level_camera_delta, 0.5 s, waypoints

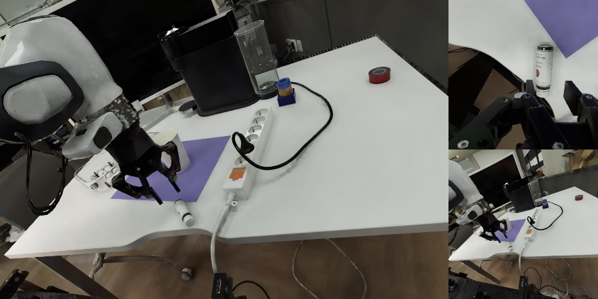R -250 293 363, 0 100 0, 87 0 49, 39. Camera 376, -22 53 82, 93 38 0

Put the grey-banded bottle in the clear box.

R502570504500500500499
